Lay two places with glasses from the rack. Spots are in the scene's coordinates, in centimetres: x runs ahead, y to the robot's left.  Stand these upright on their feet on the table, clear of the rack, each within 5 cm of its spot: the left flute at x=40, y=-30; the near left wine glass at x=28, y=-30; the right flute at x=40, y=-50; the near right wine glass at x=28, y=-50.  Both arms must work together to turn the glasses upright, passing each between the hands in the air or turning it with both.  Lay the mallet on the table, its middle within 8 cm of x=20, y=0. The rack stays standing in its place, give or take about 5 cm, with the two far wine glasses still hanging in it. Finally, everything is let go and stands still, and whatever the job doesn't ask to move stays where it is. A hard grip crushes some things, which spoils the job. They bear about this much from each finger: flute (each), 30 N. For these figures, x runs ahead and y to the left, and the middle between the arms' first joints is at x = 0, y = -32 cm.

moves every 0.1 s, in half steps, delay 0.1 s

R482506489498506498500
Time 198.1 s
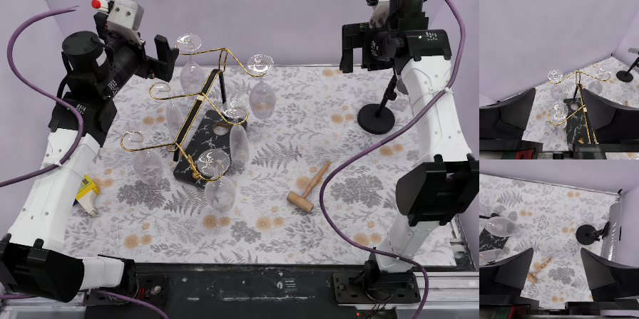C559 R567655410486565575599503516091 L452625398540504591591509460092

R461512479496512497500
R448526462494522497500
R438524448498530498500
R453510445504536499500
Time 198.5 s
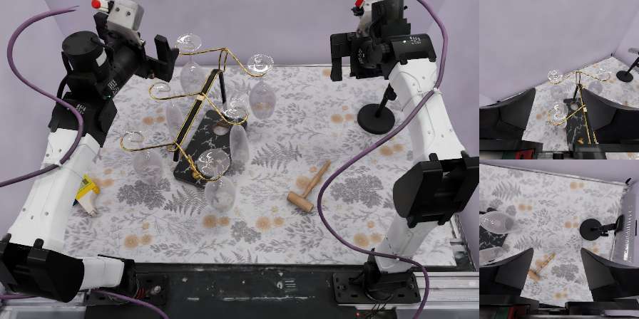C559 R560665406490572569599502512091 L452625398540504591591509460092

R471504448510542502500
R484510454512546502500
R489522457509546504500
R489532457509544504500
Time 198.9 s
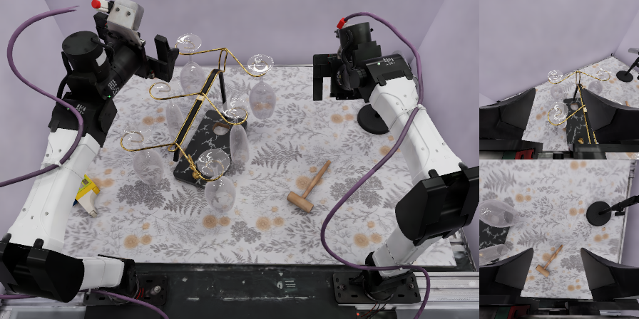C559 R554671396502574567600500497091 L452625398540504591591509460092

R487534457510542502500
R489532457512540502500
R492530456514540502500
R494534456514542502500
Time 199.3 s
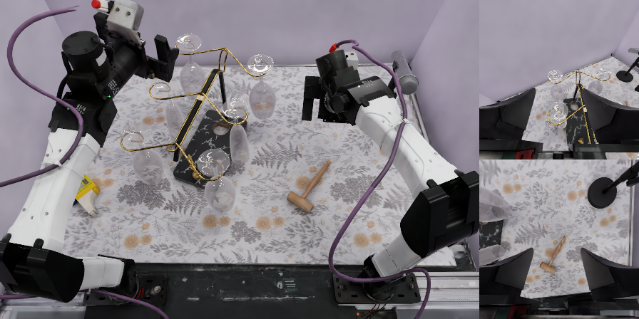C559 R550681387512576564599498484091 L452625398540504591591509460092

R497534459514542502500
R497538459514540502500
R497542459514540502500
R499542457514538500500
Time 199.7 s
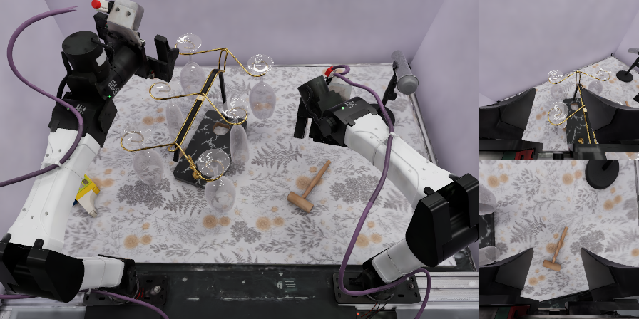C559 R548691378522576561595497470091 L452625398540504591591509460092

R501542460516538501500
R501544462516538501500
R504542464516536501500
R506524479516530501500
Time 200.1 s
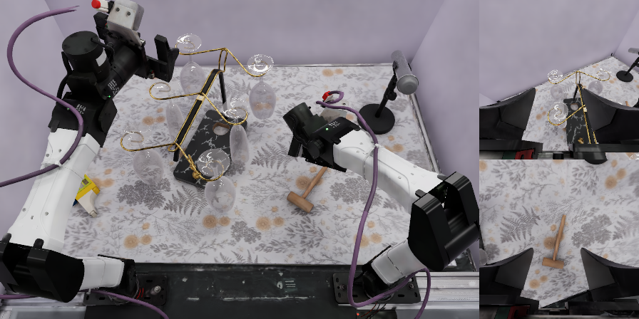C559 R547702370530576558591496458091 L452625398540504591591509460092

R506520487516526501500
R507518493516524499500
R508524491514522498500
R507524493511520496500
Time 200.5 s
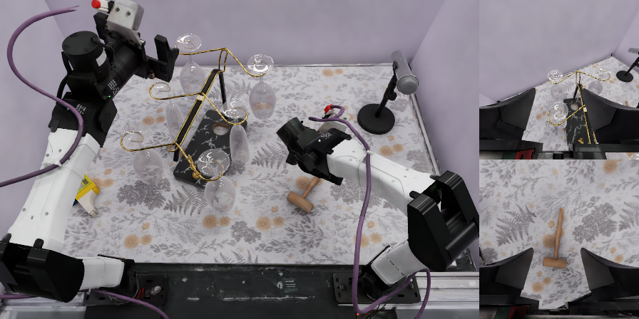C559 R546706367534575557586499450091 L452625398540504591591509460092

R509520495509518495500
R509516497509516494500
R511516496509514494500
R511514496509512494500
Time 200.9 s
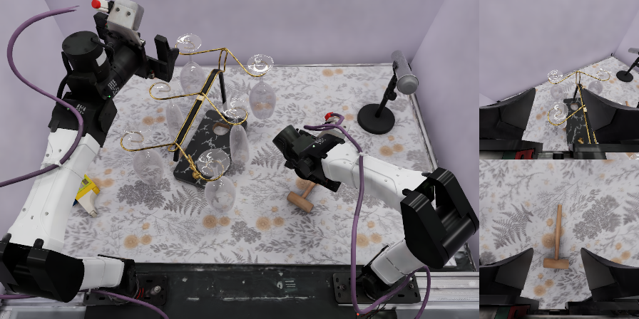C559 R546709366537574556583500445091 L452625398540504591591509460092

R511514496507512493500
R511512498507512493500
R510506500507510493500
R512502500506506491500
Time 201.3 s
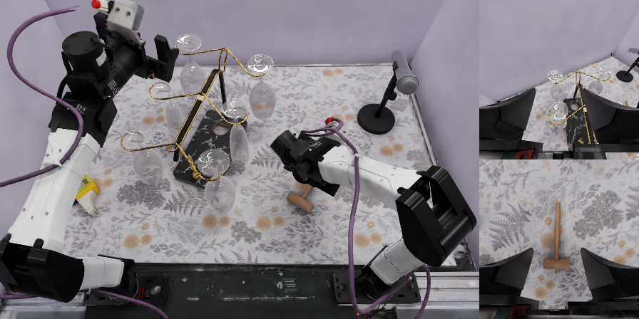C559 R546712365538574555581501442091 L452625398540504591591509460092

R512498502506506491500
R512498502506504491500
R512498502506504491500
R512496502506504491500
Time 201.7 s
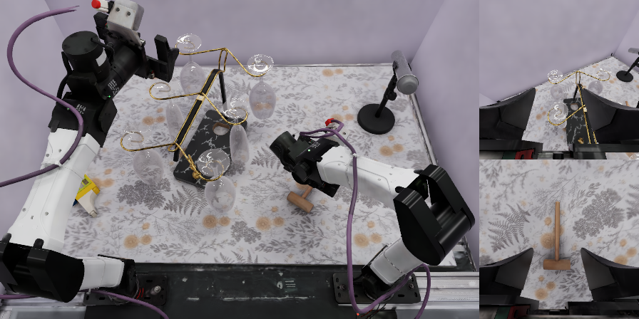C559 R546712366539573556581501441091 L452625398540504591591509460092

R510498500503502492500
R510500500501502494500
R509500497
R505500497
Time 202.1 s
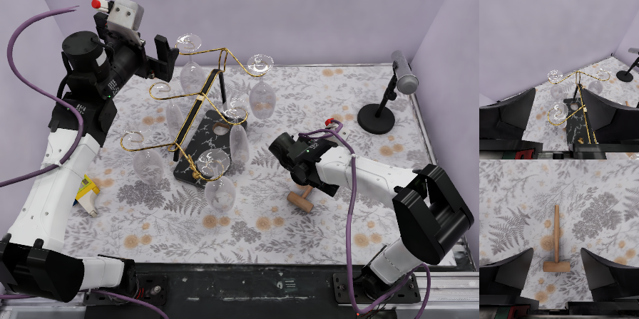C559 R547711366542571557580501440091 L452625398540504591591509460092

R505502497
R503502496
hold
R500518500498500500460
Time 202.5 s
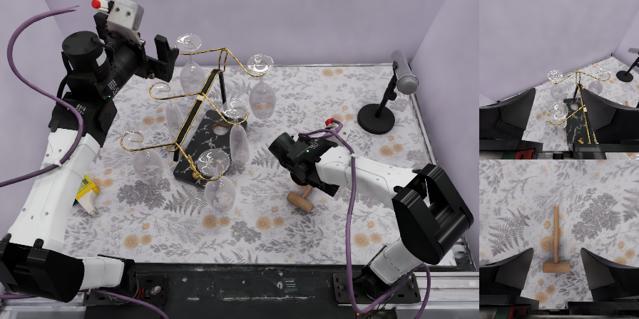C559 R547711366542571557580501440091 L452625398540504591591509460092

R499534504498500500460
R499554508498500500460
R496560513500500502487
R491548519503500505492
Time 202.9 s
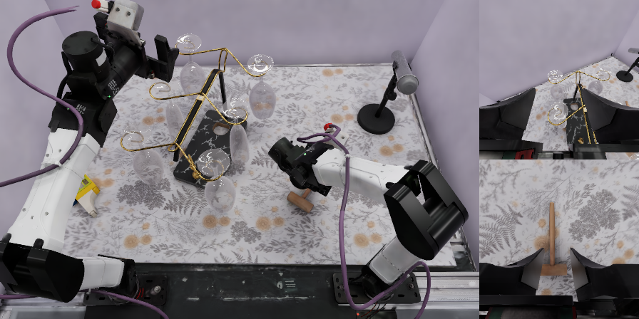C559 R548719365545571554580495440041 L452625398540504591591509460092

R486538520507498507500
R486528520507498507500
R487524518507498507500
R489518516505498507500
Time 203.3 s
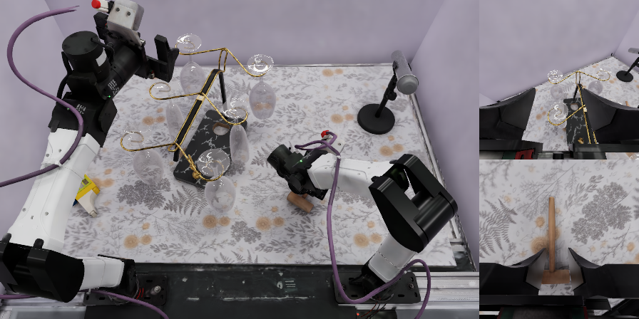C559 R548724365544571554580496440041 L452625398540504591591509460092

R489516514505498507500
R492514513503498505500
R492516513
R494518511
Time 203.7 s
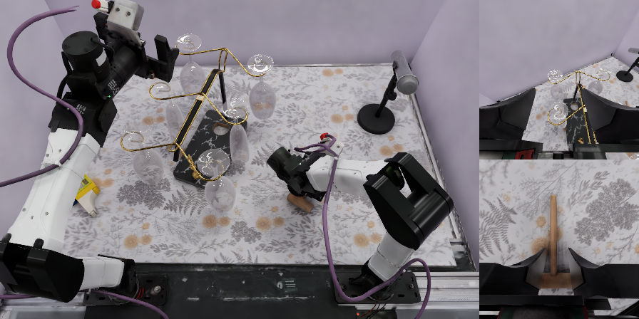C559 R547727366544571555580497440041 L452625398540504591591509460092

R494516509
R494510509
R494504509
R494500509503498505460
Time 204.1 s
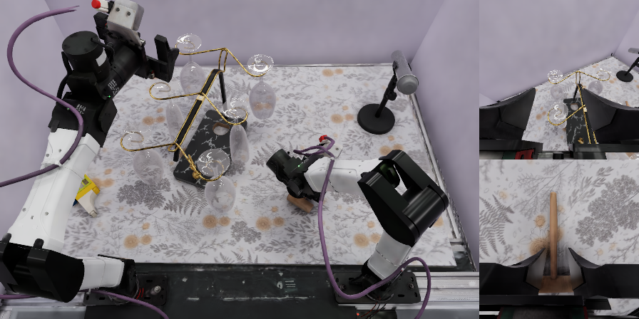C559 R547729366544571555580497440041 L452625398540504591591509460092

R494500509501498504460
R495498507501498504472
R494498509501498504488
R495498507502498502488
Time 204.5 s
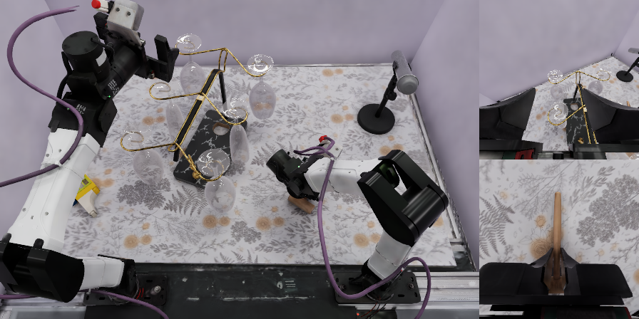C559 R547730366543571556580498440013 L452625398540504591591509460092

R497498506500498502488
R497498504
hold
hold
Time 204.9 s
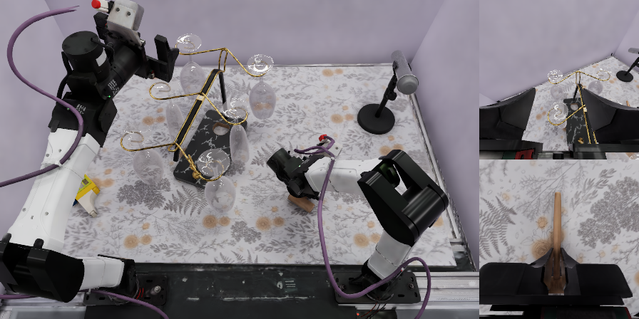C559 R547730367543571556580498441013 L452625398540504591591509460092

R494500501
R494500501
R494500501
R496498501
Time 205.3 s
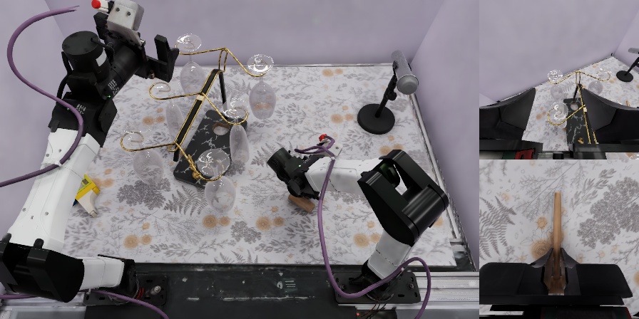C559 R547730367543571556581498441013 L452625398540504591591509460092

R496498501
R496498501
R496498501
R496498501
R496498501
R496498501
R498484502
R498468502
R481432491504490501490
R463402477508480499490
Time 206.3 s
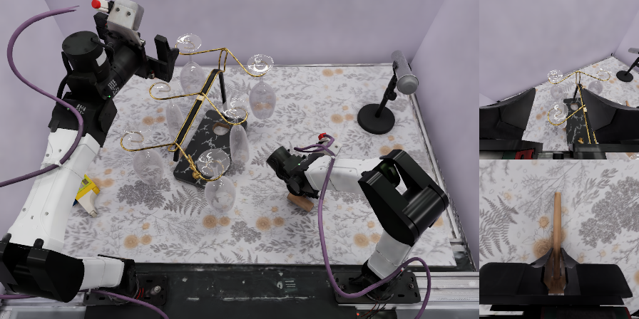C559 R546728367542572555581498441013 L452625398540504591591509460092

R448376462512470500490
R436366450513464498490
R443372445511462494490
R453378443512462490490
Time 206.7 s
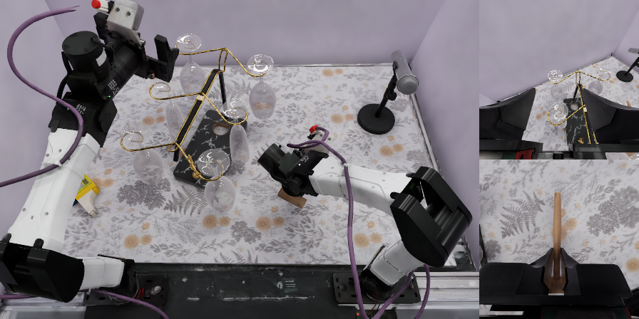C559 R533709362526570566590508456013 L452625398540504591591509460092

R459382442512462490490
R461378444514462490490
R458374448518462491490
R456376450520464491490
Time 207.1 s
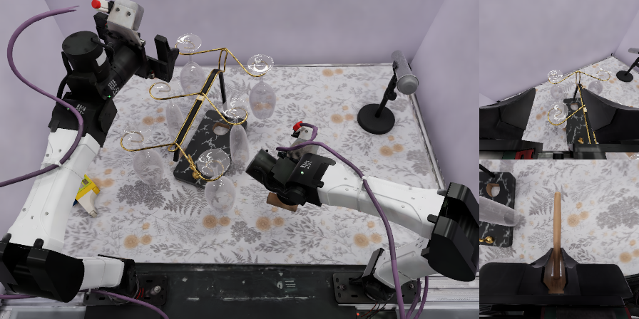C559 R522691353509567573597511478013 L452625398540504591591509460092

R452380451520464491490
R450384452522464492490
R443388453522462492490
R437394452524462492490
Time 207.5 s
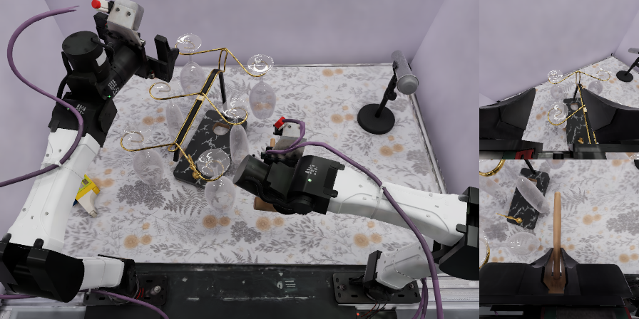C559 R510673343490562578599515500013 L452625398540504591591509460092

R438416459522466490490
R439438467520470489490
R442452473519474487490
R464468487516484489490
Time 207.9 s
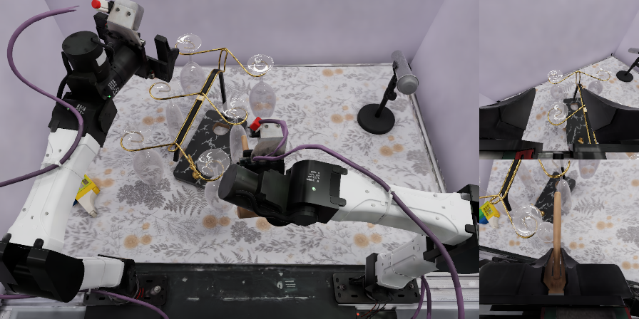C559 R498662335475557578597514520013 L452625398540504591591509460092

R454472486516482493490
R446478482516480493490
R425474477515476495490
R436476483513482498490
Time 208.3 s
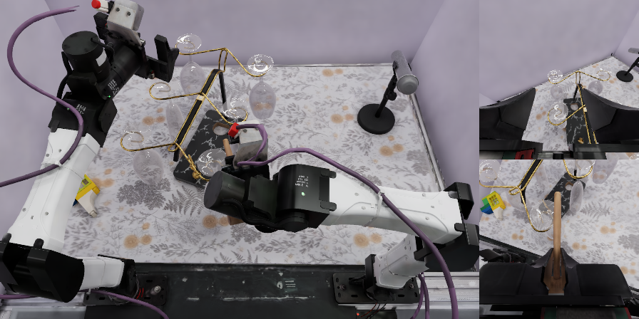C559 R492659332470556577595510530013 L452625398540504591591509460092

R431488486510482500490
R427500487508480499490
R410504480506476499490
R422504480504478501490
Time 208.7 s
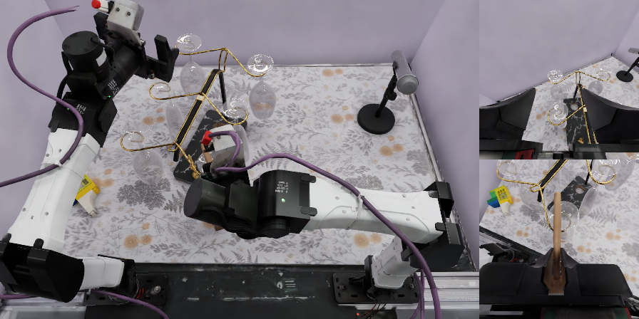C559 R481660329464555575592505540013 L452625398540504591591509460092

R422514482502478500490
R423522486500478500490
R411528486498476500490
R425522489500482502490
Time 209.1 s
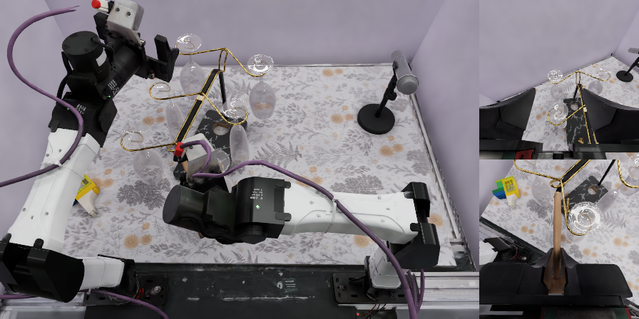C559 R472664327459557571587502549013 L452625398540504591591509460092

R426532493498482502490
R429536498498484502490
R418542502498482502490
R433532500498486502490
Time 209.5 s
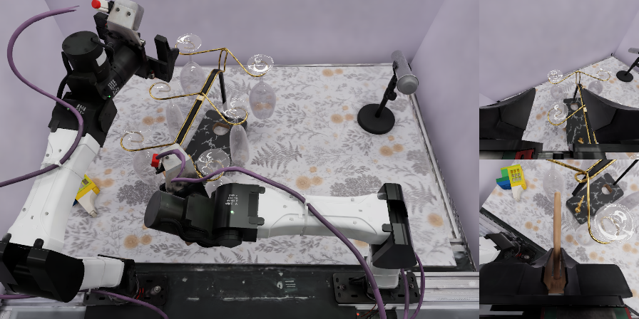C559 R464671326456560567584500555013 L452625398540504591591509460092

R434540505498486502490
R437538511498486502490
R428544518497486504490
R438532516497488504490
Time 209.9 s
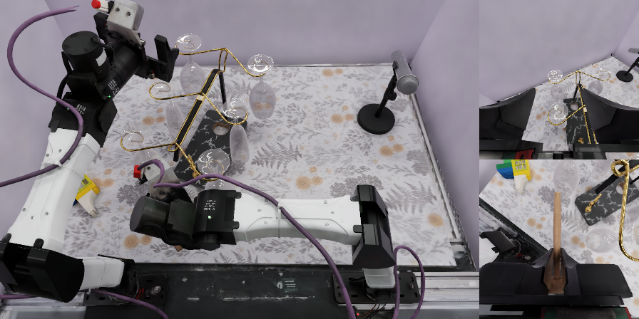C559 R456679325455564562580498560013 L452625398540504591591509460092

R439542514497488504490
R439544514497488504490
R430548518497488506490
R442536518497490506490
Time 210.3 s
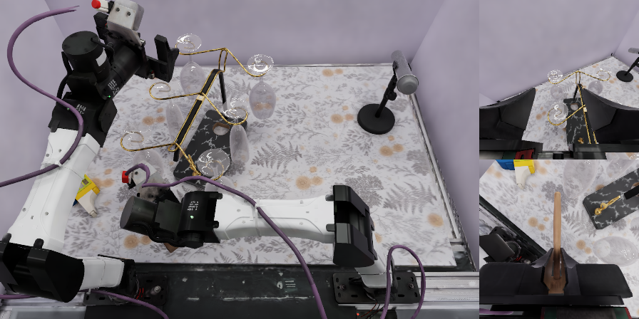C559 R450689327454567558577497564013 L452625398540504591591509460092

R444544520497490504490
R442544520497488504490
R431548520499486506490
R442538516499490506490
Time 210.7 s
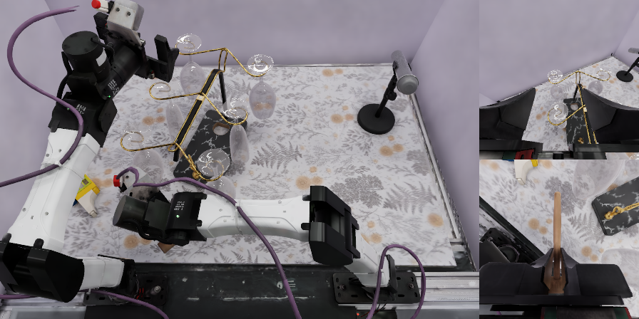C559 R442699329453570554573497568013 L452625398540504591591509460092

R446546517499488506490
R444546520499488508490
R433550525498486510490
R443536522498490510490
